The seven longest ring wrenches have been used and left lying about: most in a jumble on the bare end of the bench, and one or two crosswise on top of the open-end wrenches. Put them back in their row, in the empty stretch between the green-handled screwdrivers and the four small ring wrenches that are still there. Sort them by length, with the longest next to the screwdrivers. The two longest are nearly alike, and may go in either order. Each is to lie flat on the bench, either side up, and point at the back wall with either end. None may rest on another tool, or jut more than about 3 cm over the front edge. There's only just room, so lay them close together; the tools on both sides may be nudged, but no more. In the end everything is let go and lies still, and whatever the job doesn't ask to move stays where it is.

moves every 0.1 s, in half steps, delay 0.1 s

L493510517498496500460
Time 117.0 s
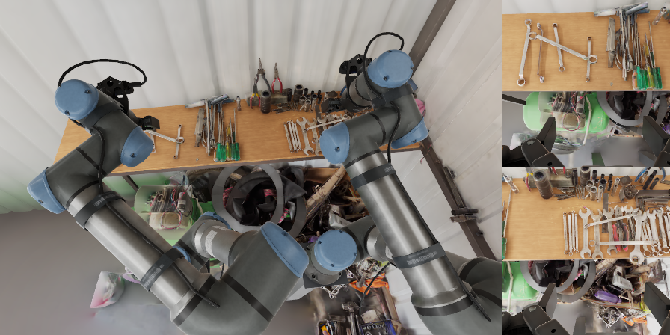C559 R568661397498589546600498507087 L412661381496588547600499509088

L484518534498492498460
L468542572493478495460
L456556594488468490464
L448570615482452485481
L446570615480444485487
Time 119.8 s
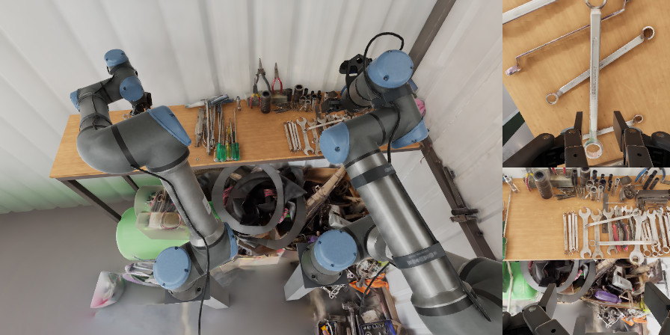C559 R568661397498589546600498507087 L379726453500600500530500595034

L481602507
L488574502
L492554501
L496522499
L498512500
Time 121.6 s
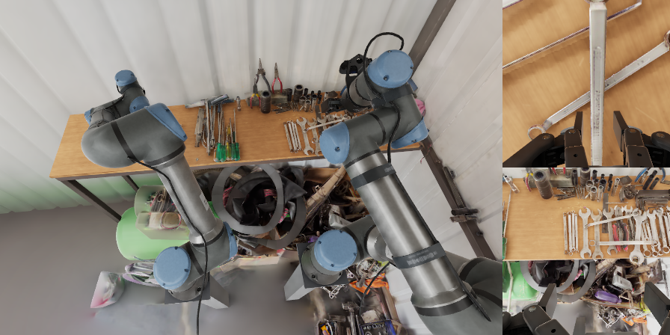C559 R568661397498589546600498507087 L375750455497600501532500595034

L500506498
L500506500
L498506500
L498506500
L498504500
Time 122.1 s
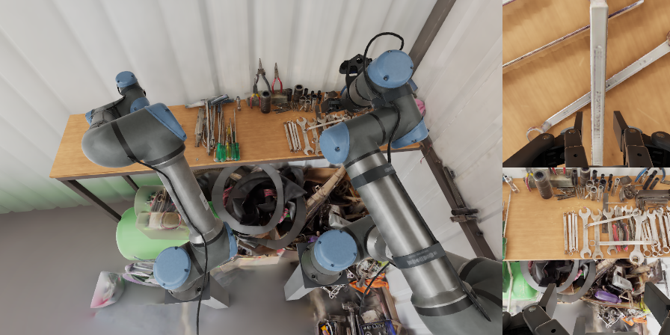C559 R568661397498589546600498507087 L375751455497600501532500595034

L500504500
L500506500
L500506500
L500506500
L500506500
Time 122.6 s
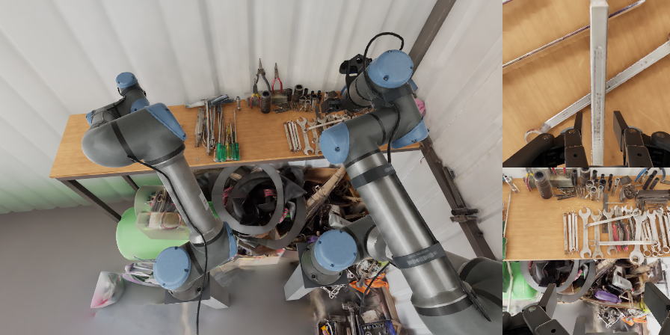C559 R568661397498589546600498507087 L375752455497600501531500595034

L500506500
L500506500
L500506500
L500506498
L500506498
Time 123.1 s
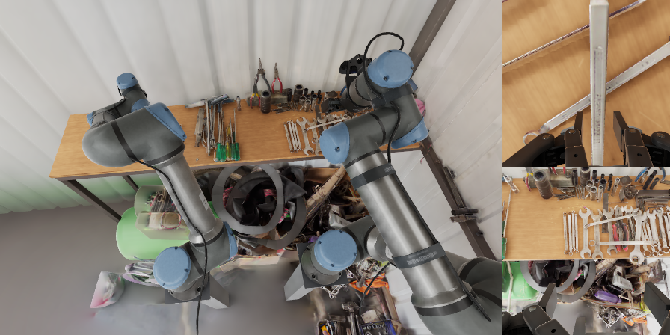C559 R568661397498589546600498507087 L375753455497600501531500595034

L500506500
L498506500
L498506500
L498504500
L500506500
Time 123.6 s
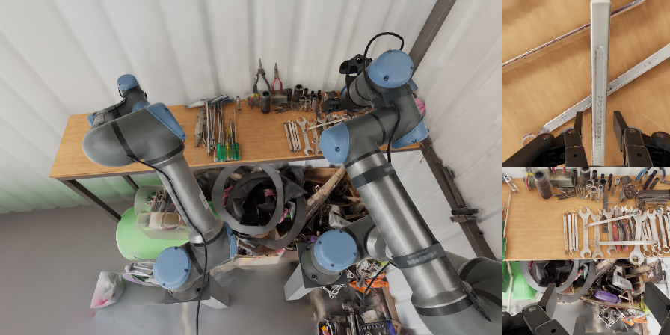C559 R568661397498589546600498507087 L375754455497600501532500595034

L500506500
L500506500
L500506500
L500506500
L500504500
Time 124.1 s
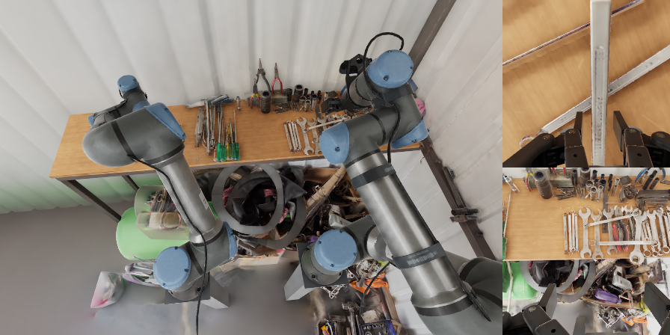C559 R568661397498589546600498507087 L375756455497600501531500595034

L500502500500500502466
L500500500500500502466
L500500500500500502467
L500500498500500500482
L500500498500500500482
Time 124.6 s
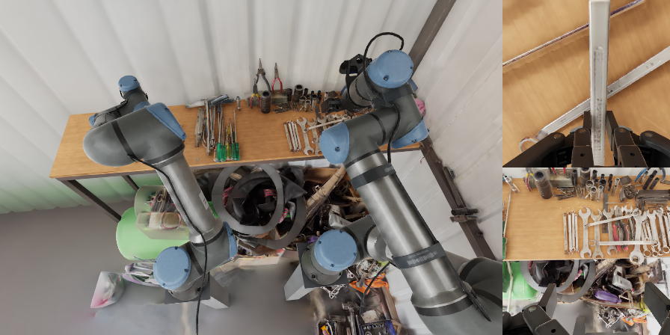C559 R568661397498589546600498507087 L375756455496600501531500595018

L500500498500500500482
L500500500
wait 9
L500480500
L500458500
L519422497500504500490
L539402496502506500490
L589422487502518500490
L625454482502526500490
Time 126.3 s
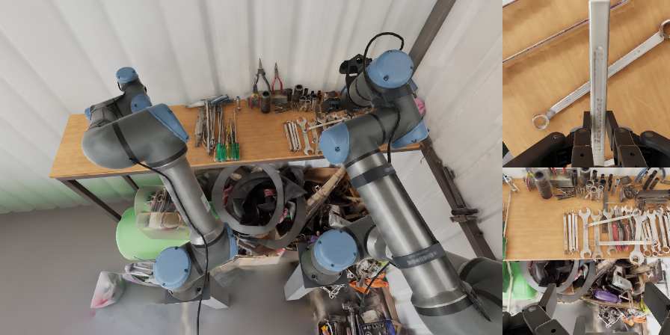C559 R568661397498589546600498507087 L378746454497600500533501594018

L650484476500540500490
L649488482500546500490
L648494490498552500490
L648496498498554498490
L648496502500556498490
